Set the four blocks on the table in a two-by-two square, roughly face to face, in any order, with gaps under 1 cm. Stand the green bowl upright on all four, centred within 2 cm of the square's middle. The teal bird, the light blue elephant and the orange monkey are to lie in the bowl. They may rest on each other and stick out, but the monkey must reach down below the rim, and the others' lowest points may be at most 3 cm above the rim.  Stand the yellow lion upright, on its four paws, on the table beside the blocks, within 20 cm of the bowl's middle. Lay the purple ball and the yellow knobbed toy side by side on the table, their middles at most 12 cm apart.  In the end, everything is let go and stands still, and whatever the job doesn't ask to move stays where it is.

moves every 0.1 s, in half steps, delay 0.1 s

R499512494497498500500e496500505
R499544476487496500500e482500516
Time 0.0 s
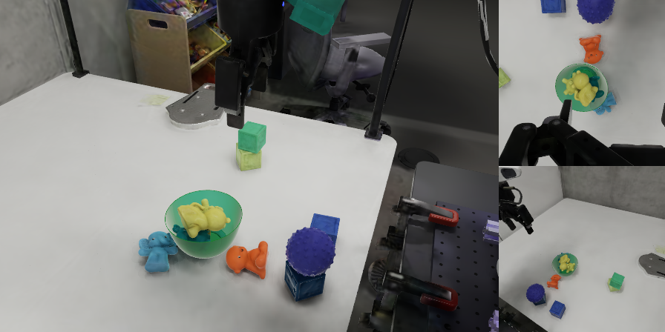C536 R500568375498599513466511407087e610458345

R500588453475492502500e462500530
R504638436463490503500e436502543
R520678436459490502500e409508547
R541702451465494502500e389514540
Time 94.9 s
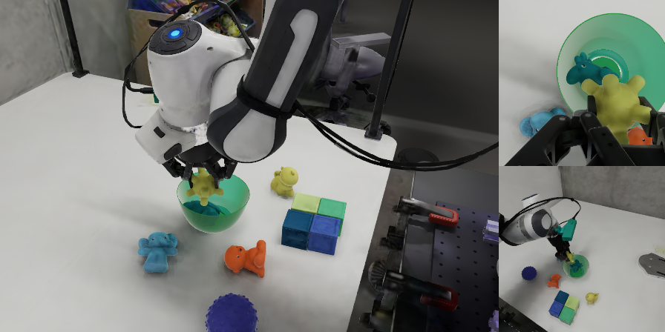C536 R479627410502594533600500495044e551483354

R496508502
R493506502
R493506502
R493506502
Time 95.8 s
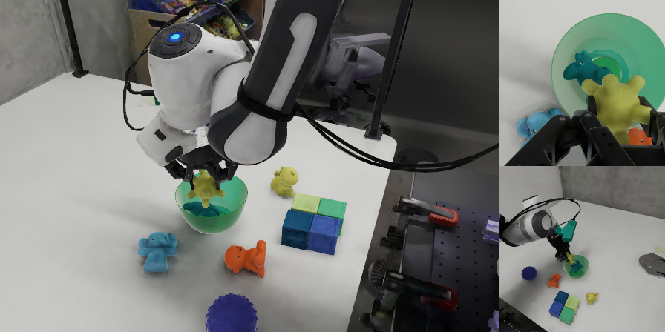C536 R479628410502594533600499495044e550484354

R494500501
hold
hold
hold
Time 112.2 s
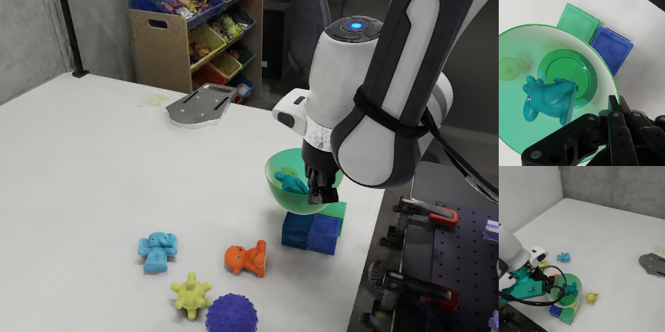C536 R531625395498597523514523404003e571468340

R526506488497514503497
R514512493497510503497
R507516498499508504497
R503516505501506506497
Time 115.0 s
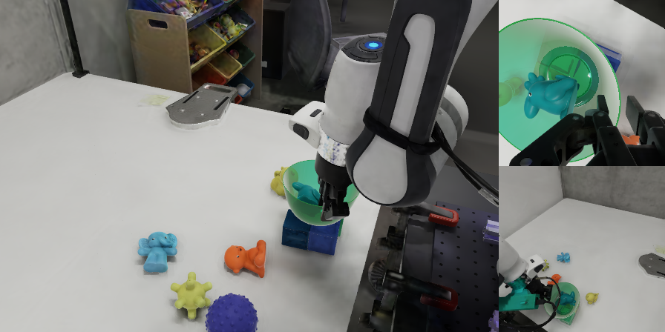C536 R535630394498597523505523403025e567470345

hold
hold
hold
R501486496
R501472493
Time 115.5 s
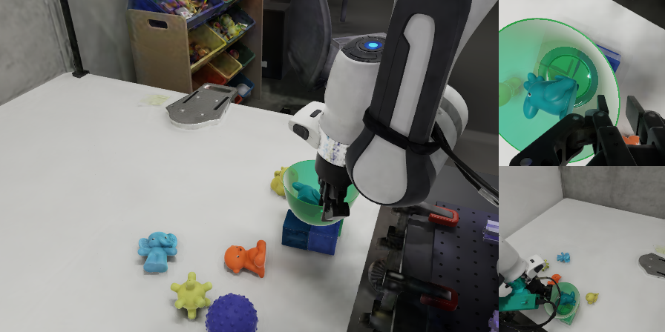C536 R536630393498597523506523403025e567470344

R493452489499502502540
R484438482496502502540
R458452475490502502540
R437470473487504503535
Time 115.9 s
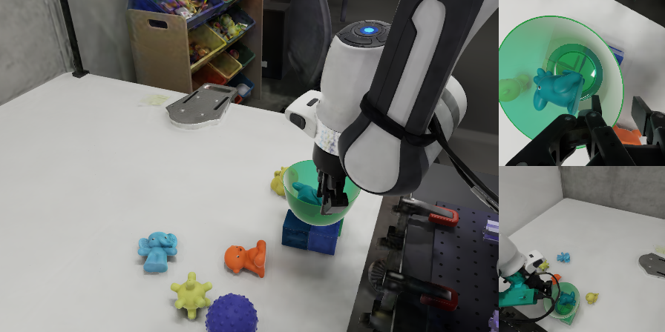C536 R533624393499597523505523403045e572468338

R419488482485506503526
R413498495486510501518
R408504501486510501509
R408510507487510500500
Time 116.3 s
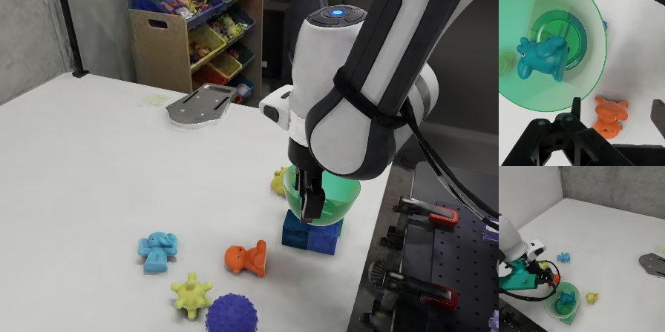C536 R520622388498599514503514401072e573468337

R411522509490510499500
R413532511491508498500
R423552511491508495500
R431568510492508494500
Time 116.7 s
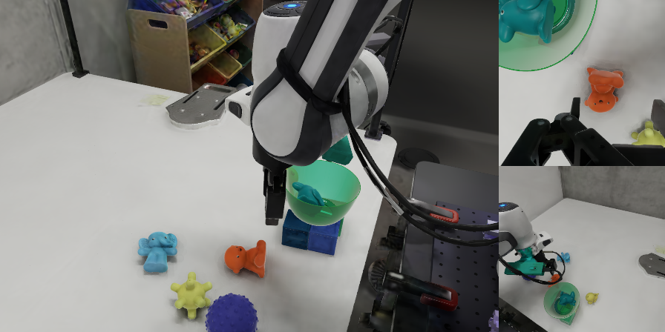C536 R508623387497600507499507400072e567471339

R450582516492506494500
R467586517494506495500
R479580519495506496500
R487558518497504497500
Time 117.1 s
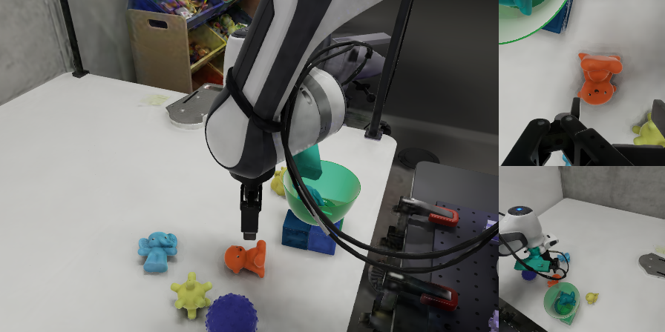C536 R500634386498600502495502400072e556478340

R492546516
R496538515498502499500e468532507
R497534513
R498534514
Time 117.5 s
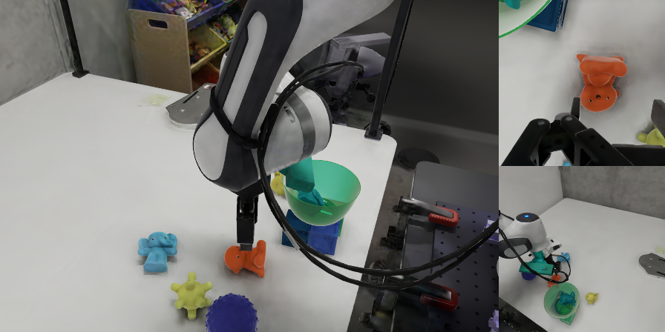C536 R499639386499600500495500400072e552483341

R500532513500502497500
R501532514
R502530517498504499500
R502528517
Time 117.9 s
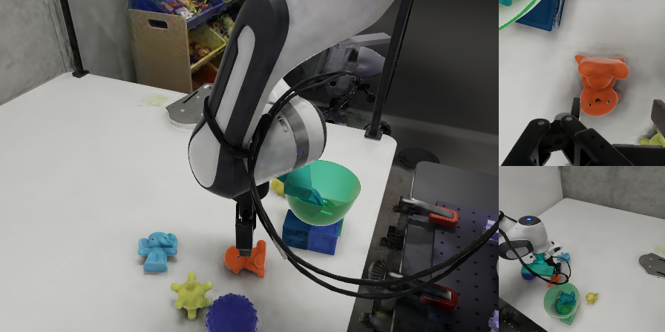C536 R499642386499600499494499400072e549486341

R502522517
R502516517
R501512514
R503508513
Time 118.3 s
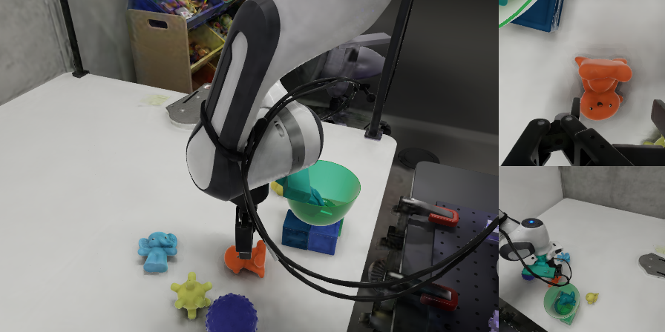C536 R499644386500600499494498400072e548487342

R503508513
R502504510
R501502506
hold
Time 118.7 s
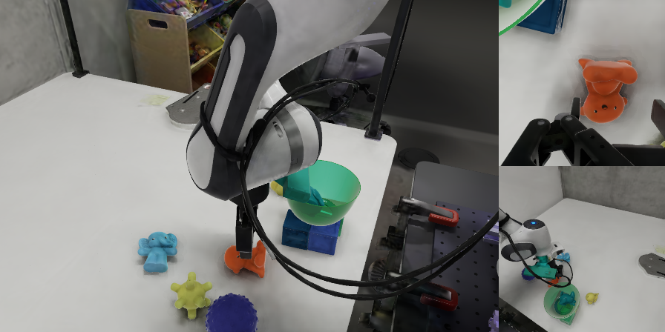C536 R500645388500600498493498400072e547488343

hold
hold
hold
hold
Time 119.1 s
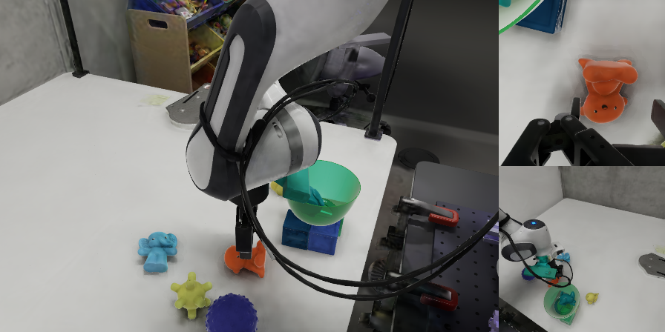C536 R499645388500600499493499400072e547488343

hold
hold
hold
R503524500
R501550498
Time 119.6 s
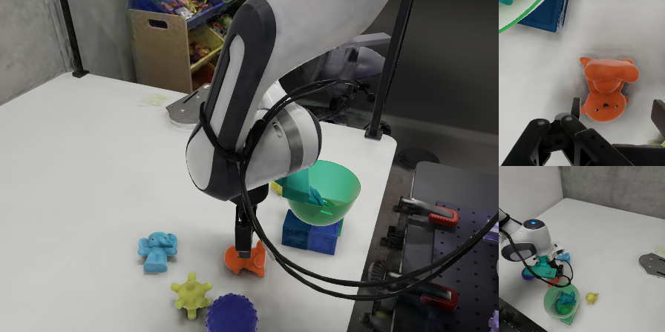C536 R499645388499600499493499400072e546488343

R503564500
R499570504
R496558507
R492544506
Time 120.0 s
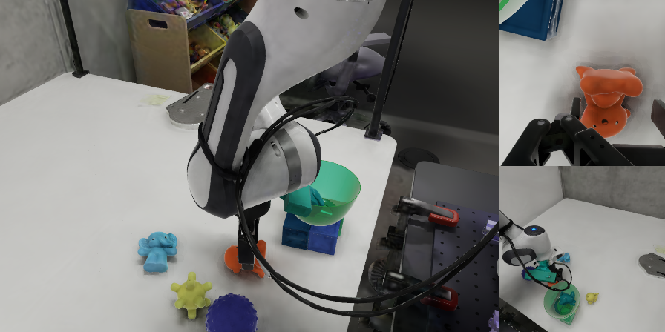C536 R501654387500600499493499400072e543493345

R489526507
R489514504
R490506502499500502462
R493502502499500502462
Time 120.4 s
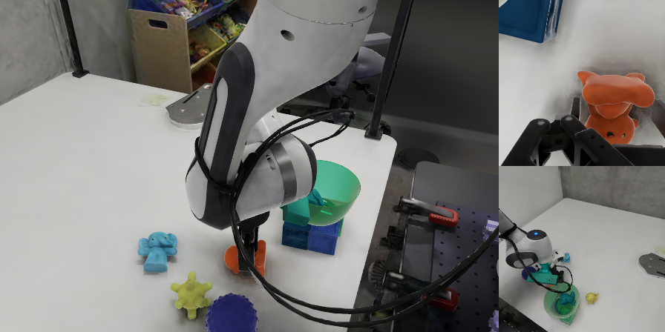C536 R500657387501600500493500400069e541497346

R493500502499500502465
R496500502499500502474
R497502500499500502483
R498502499499500502490
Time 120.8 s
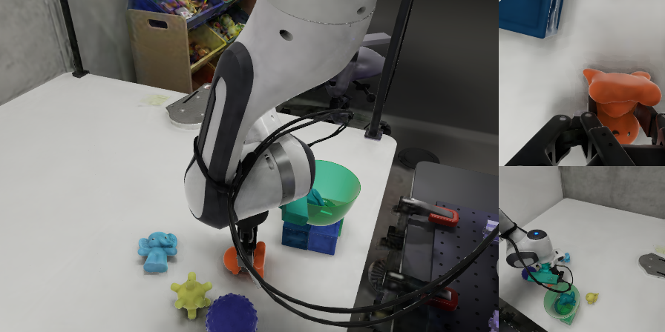C536 R500657388500600500493500400043e540497346

R498502499499500502491
R498502499500500500491
hold
hold
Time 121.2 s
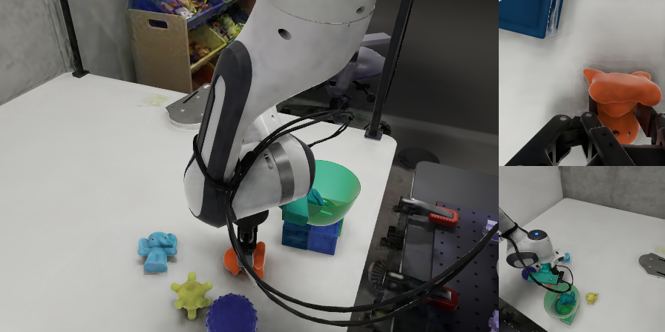C536 R499657388500600499493499400043e541496346

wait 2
R498488499
R498476499
R500452500
R500428500
R503432497
R512446486
R520464483495502496490
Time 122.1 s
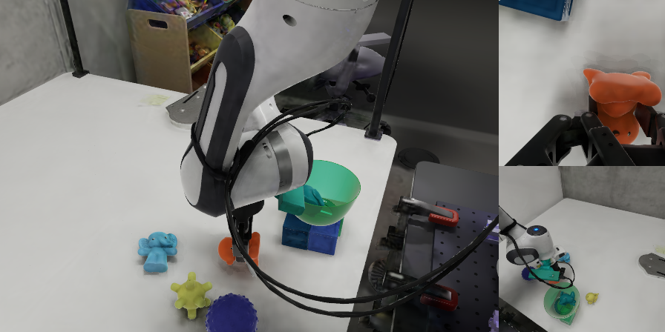C536 R497652390497600501495501400043e542494345

R524476484495502493490
R524482486495502493490
R522482487497502495490
R517482488
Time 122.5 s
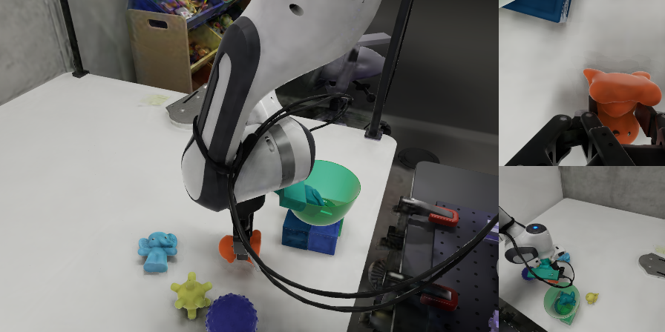C536 R498650389499600500495500400043e544492344

R511484491
R505490494
R501496498
hold
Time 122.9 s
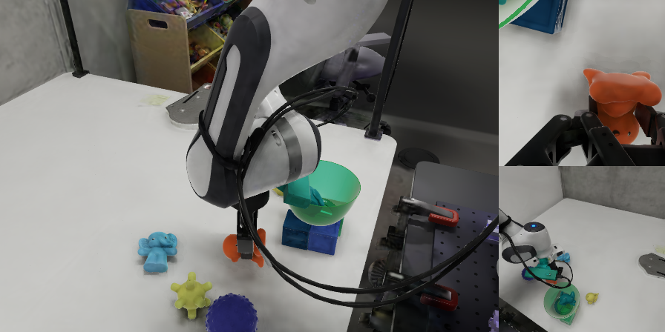C536 R500648387499600499494499400043e546489344

R497504503
R497504503
R497504503
R497504503
R497504503
R497504503
R497504503
R497504503
R497476503500500503490
R497448503501500506490
R496420502501500508490
R499400494498502512490
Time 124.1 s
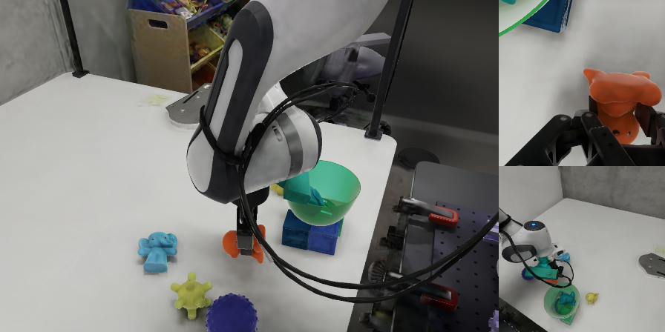C536 R499644390498600501494501400043e548487343

R509390486497502513490
R517388483497502513490
R533394488495500512490
R544400495495500512490
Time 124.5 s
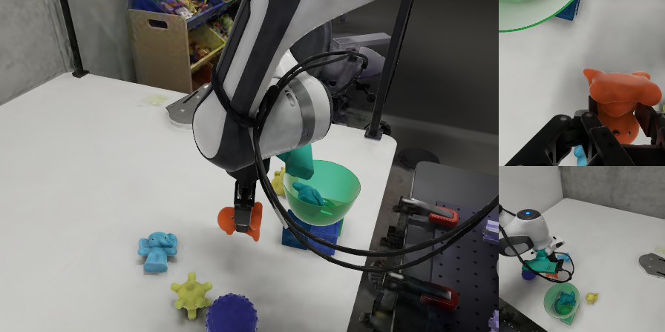C536 R498630391492600502494501400043e557478344

R560416503495500512490
R571428512497500513490
R581446518498500514490
R585460526500498516490
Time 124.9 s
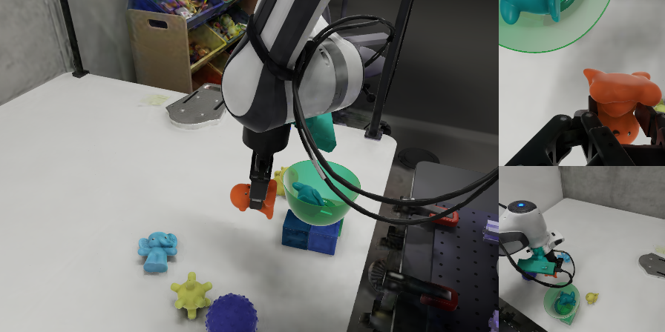C536 R505621394489599500492500400043e567470346

R587470531502496517490
R586476538502496517490
R584478539503496518490
R582478539503496518490
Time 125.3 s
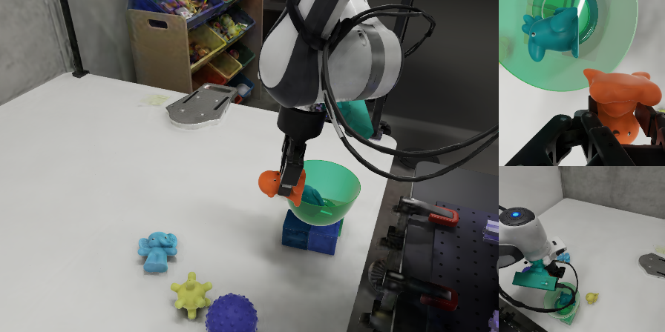C536 R518618399484599500492498400043e576465352

R580480541503496518490
R580482541504496517490
R578494541506496518490
R576506540507496516490
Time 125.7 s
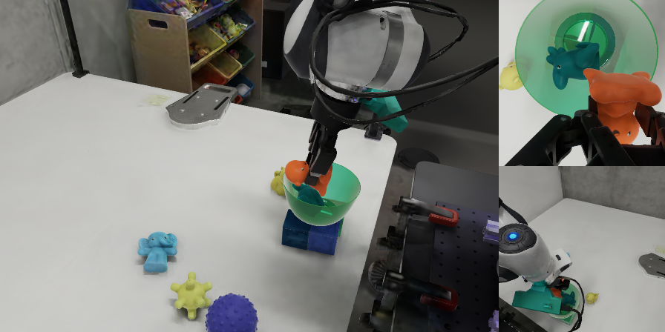C536 R531618406477597499491497400043e583463357

R560526532506496515490
R542540522505494512490
R527548515505494509490
R511540515505494504490
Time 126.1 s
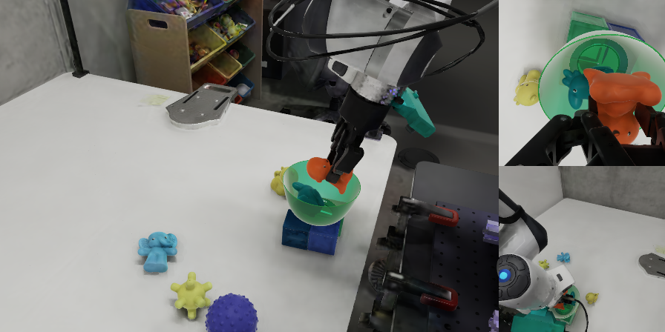C536 R540621409469595500492497400043e582464360

R501540514506496499490
R495538512506496499490
R495538509506496499490
R499536510
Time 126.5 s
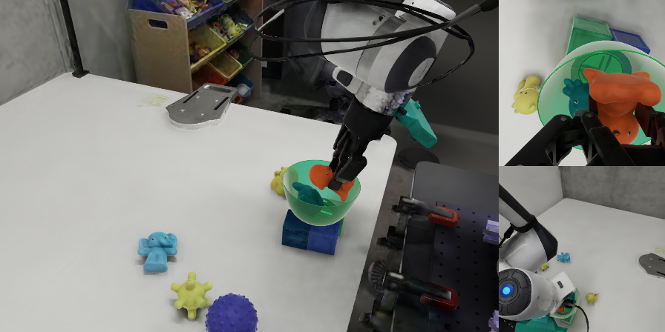C536 R540625409468595500493497400043e576466360

R501534511
R501532511
R500530513
R501528511
